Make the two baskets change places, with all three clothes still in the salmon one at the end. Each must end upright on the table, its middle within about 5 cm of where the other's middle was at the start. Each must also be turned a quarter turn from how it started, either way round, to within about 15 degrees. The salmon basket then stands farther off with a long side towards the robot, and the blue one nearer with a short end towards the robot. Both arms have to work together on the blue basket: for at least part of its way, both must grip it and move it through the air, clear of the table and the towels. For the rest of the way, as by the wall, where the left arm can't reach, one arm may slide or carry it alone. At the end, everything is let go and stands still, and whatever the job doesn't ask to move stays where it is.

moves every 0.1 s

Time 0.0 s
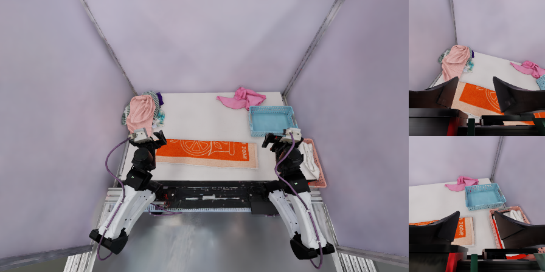C561 R582671347518513597598501482088 L430671355482505598597485518089

R503503504497495497460
R506507508493491493460
R510512514488484488460
R505515518484476484485
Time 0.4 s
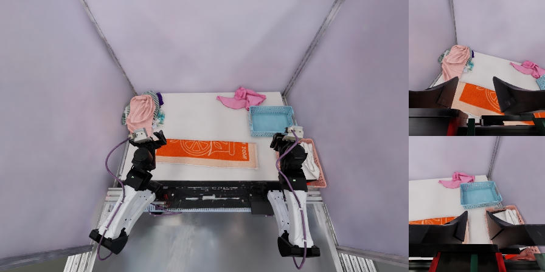C561 R589675349519521596598494482042 L430671355482505598597485518089

R500514522482467482490
R496507523483461480500
R496503523484458479500
R498503523484458478500
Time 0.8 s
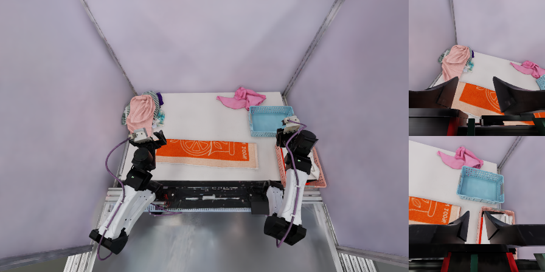C561 R593683356497544590597479513036 L430671355482505598597485518089

R501506522484459477500
R505509520484460476500
R508512518484461476500
R511514516483463477500
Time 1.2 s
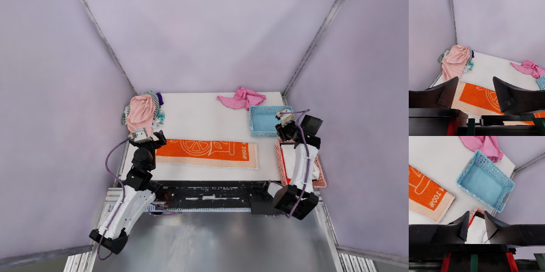C561 R598690364478565573581470551036 L430671355482505598597485518089

R511514516483464477500
R512516515483464477500
R513520514481465477500
R513523513480465476500
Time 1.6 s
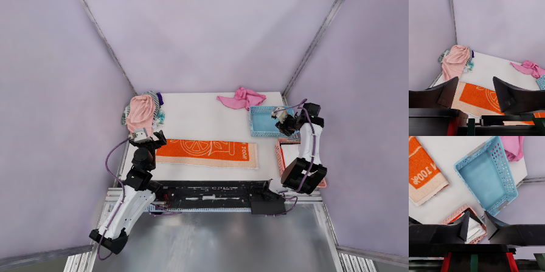C561 R603696372473581551554469578036 L430671355482505598597485518089

R514526514479466476500
R515528513479467477500
R514530511480470479500
R513531509482473481500
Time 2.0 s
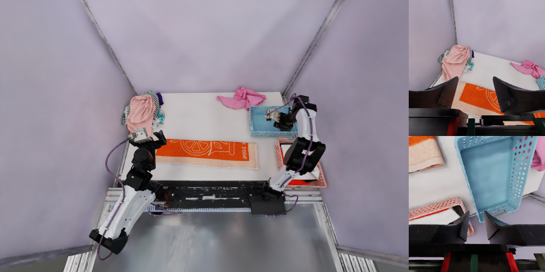C561 R608708379478594526522478595036 L430671355482505598597485518089

R509527505487480485500
R505522502491485489500
R503509500496491493500
R501501500498494496500
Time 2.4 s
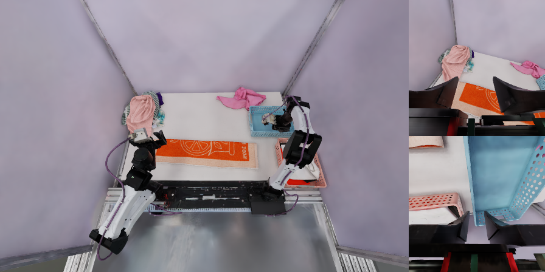C561 R610715381485598515507486599036 L430671355482505598597485518089

R500500498498496498500
R498500498498497499500
R498500498498497499500
R497500498
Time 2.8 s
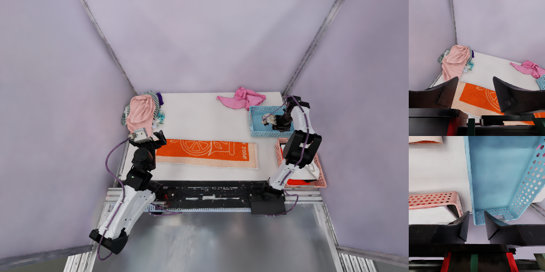C561 R610715381486598515506486599036 L430671355482505598597485518089

R497500498
R498499498
R499499498
R500499498
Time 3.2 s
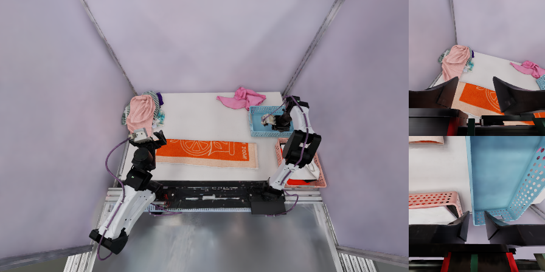C561 R610715381486598514504486599036 L430671355482505598597485518089

R500498498
R500498499
R500498500
R501497501
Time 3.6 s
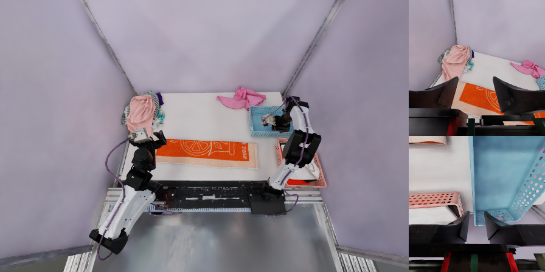C561 R609715380486598513504488599036 L430671355482505598597485518089

R501498502
R501498502
hold
R498503495
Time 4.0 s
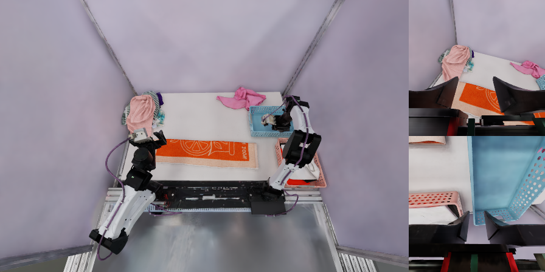C561 R610715380486598513504487599036 L430671355482505598597485518089

R496506489
R494519491
R492531494
R492539503
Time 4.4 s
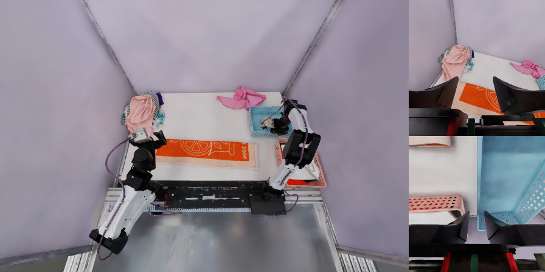C561 R608721378485598510503490599036 L430671355482505598597485518089

R492544509504501499500
R495540510504501499500
R497537509503502500500
R499523506502502500500
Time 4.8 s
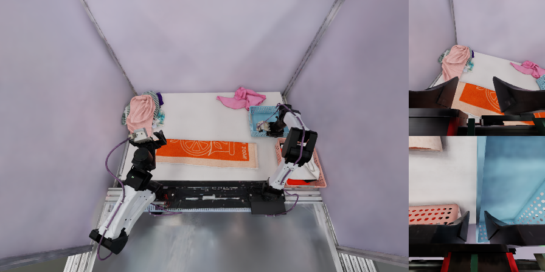C561 R606731380486598512502488599036 L430671355482505598597485518089

R500510503
R499504500501502500464
R498504497500502500464
R498504497500502500477
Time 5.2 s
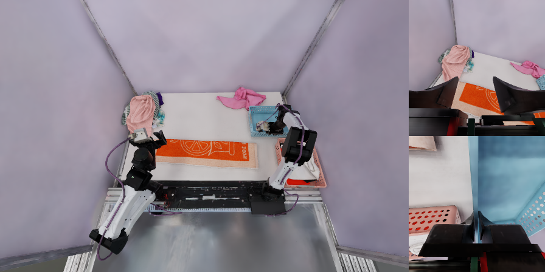C561 R607732381486598513503487599004 L430671355482505598597485518089

R498504498
R498504498
R498504498
R497495497
R497485497
R495472498
R495460501
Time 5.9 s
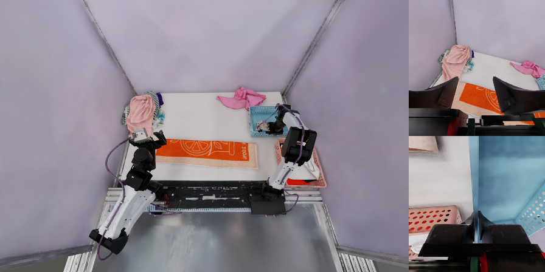C561 R606731380486598511503489599004 L430671355482505598597485518089

R495455502
R497454505502501500496
R499463505503501499496
R501470505504501499496
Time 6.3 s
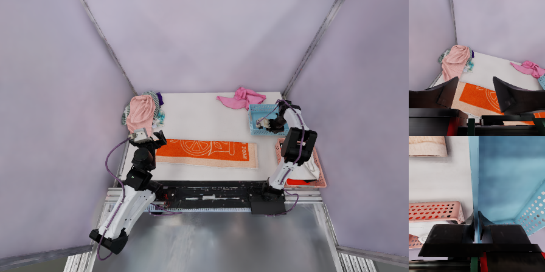C561 R604725380485599508504492600004 L430671355482505598597485518089

R501477504504500499496
R502479505505500499496
R502479507506500499496
R503479509507500499496
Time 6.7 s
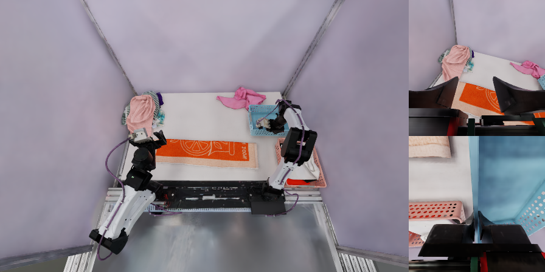C561 R604724379485599507504493600004 L430671355482505598597485518089

R503480509507500499496
R502483507506500499496
R501491504503500500496
hold
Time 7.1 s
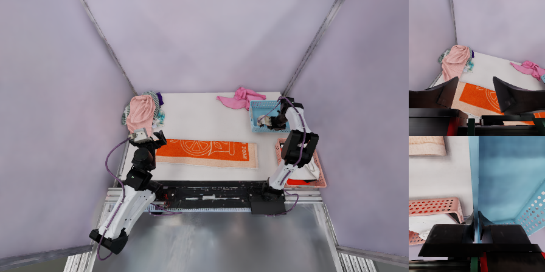C561 R605718381487598514504487599004 L430671355482505598597485518089

R500504499
R500505499
R499505500
R499505500
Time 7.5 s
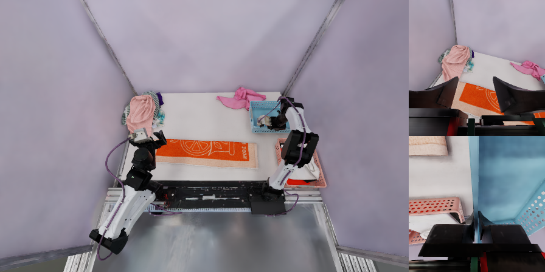C561 R605718380486598513504488599004 L430671355482505598597485518089

R499505501
R499505501
R499505501
R499504501
R500503501
hold
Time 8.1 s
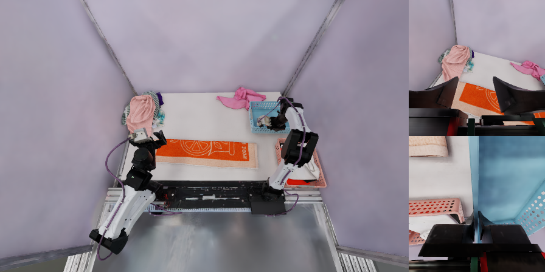C561 R604719380486598511504489599004 L430671355482505598597485518089

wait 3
R489499501
R478499500
R461499499
R446499498500501499496
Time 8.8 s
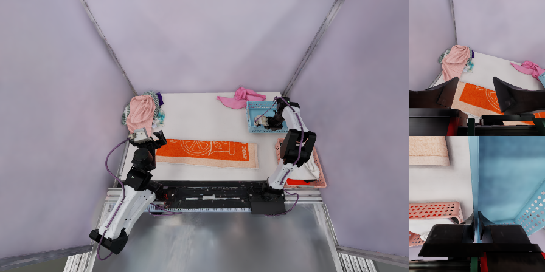C561 R598719382485598511502489599004 L430671355482505598597485518089

R434498496500503499496
R429497492500505499496
R428494492501507498496
R429493492502508497496
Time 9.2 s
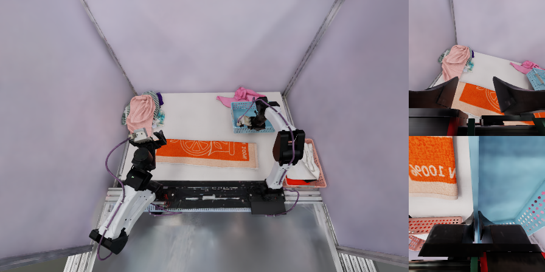C561 R573720382483598509498491600004 L430671355482505598597485518089

R431493493502509497496
R432493495503509497496
R432492501503510497496
R431495504503510497496
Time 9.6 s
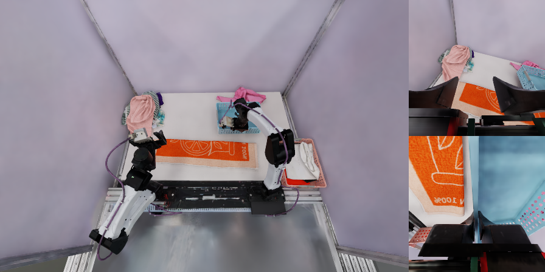C561 R547717380483598510499489599004 L430671355482505598597485518089

R432502503501510497496
R435507498500509496496
R448517496500509495496
R460525497500508495496
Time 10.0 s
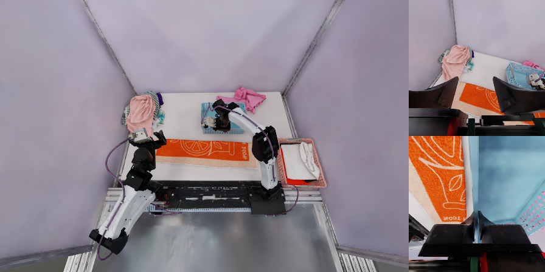C561 R524721380483598510501490600004 L430671355482505598597485518089

R479529499501508495496
R491529504503507496496
R499521508505506497496
R503518508505505497496
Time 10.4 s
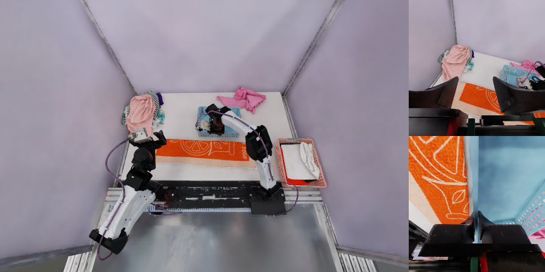C561 R518728379484598509504491600004 L430671355482505598597485518089

R507515505504504496496
R508514502502504496496
R509512501502503495496
R510510501502503495496
